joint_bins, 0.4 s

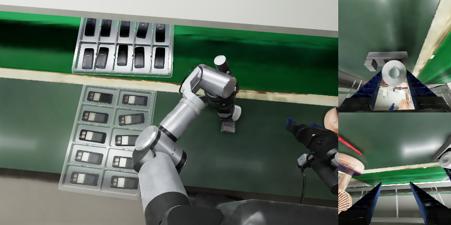R joints -77 -65 108 -144 -11 85 -145, 332 -205 149, 57 -7 -82, 13 99 1, 81. L joints -42 22 -28 -76 59 82 -25, 375 15 60, -6 -43 -90, 99 -13 0, 63. Camera 126 251 876, 26 2 -96, 9 -100 0

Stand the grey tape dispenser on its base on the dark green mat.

128 128 128 128 128 128 128 201 131 126 131 136 134 121 139 55
